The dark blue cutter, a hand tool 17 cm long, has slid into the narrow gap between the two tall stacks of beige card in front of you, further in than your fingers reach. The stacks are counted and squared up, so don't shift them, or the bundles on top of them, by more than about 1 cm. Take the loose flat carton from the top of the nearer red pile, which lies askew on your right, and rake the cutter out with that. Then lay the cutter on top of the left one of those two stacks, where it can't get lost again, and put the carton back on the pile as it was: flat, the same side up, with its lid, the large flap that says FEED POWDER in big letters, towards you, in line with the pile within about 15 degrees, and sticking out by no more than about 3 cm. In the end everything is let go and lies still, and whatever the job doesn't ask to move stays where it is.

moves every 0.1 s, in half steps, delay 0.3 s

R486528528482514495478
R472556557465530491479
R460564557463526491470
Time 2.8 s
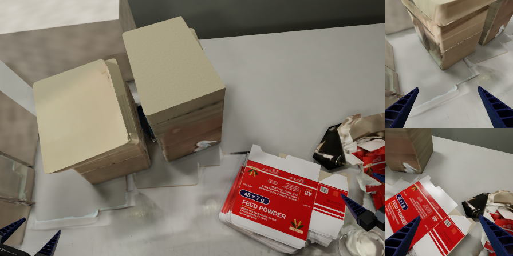C566 R595670281460557572587498550104e624637172 L392673258522558578596502472103e389638140

R467562550465524491481
R475556549469524492474
R477548547471522492483
R481548546471524492476
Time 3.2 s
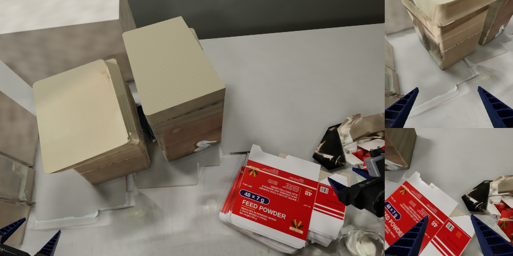C566 R589680292475573564595504532071e626623188 L392673258522558578596502472103e389638140

R481548546471524490484
R481554550469526490473
R480556556467528491480
R478552557469528492472
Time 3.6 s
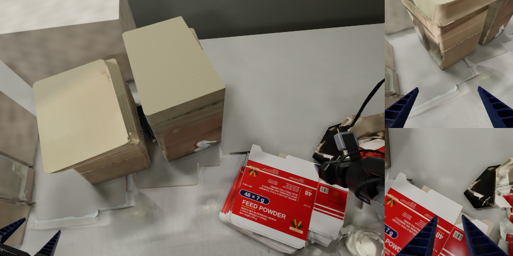C566 R583690301489586549599504515041e615604215 L392673258522558578596502472103e389638140

R480552558469528492482
R489530537483518493494
R500508516498506498500
R506498503
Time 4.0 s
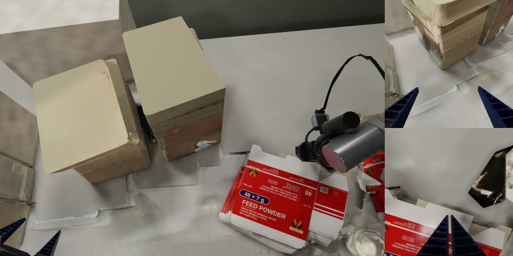C566 R578701311502596528600499495003e594600239 L392673258522558578596502472103e389638140

R502500500
hold
hold
hold
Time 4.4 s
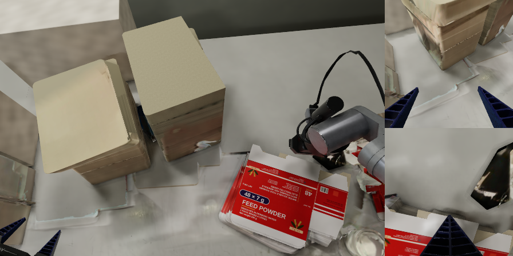C566 R577703315505597524599497490000e587605246 L392673258522558578596502472103e389638140

R502518500
R502534502
R502536500
R502528502
R499516494
R494506483
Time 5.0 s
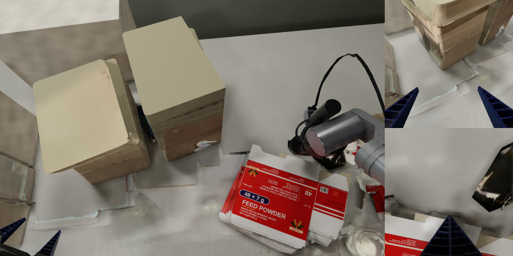C566 R577708315505597523599497490000e587607246 L392673258522558578596502472103e389638140

R493496479
R493492481
R492492483
R492492483
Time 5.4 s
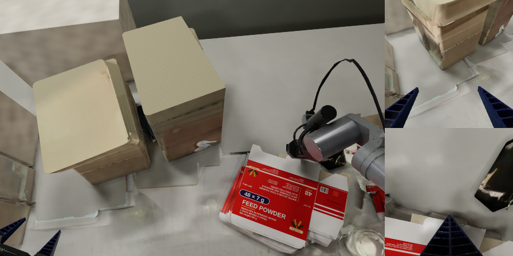C566 R577710313505597523599497490000e587607246 L392673258522558578596502472103e389638140

R493492481
R493490481
R495494489
R498498498
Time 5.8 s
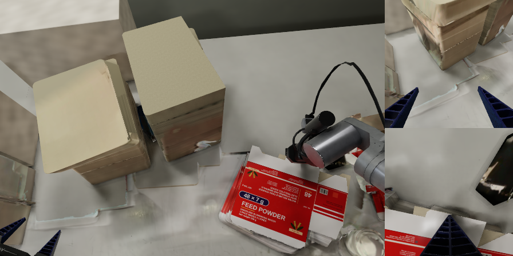C566 R575709309505597523599497490000e588604244 L392673258522558578596502472103e389638140

hold
hold
R507500519 L544524520514510514475
R515502538 L589550543530520529475
